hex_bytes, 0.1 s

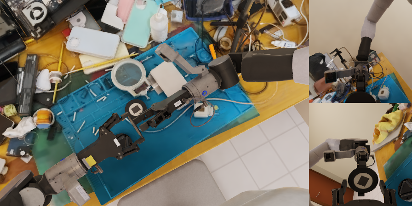R -32 641 167, -83 -1 -56, -29 87 41, 69. L -55 637 151, 82 0 57, 48 53 -70, 65. Camera 810, 0 95 32, 100 0 0

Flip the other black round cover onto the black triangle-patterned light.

80580281180080080000080080080080080080022E
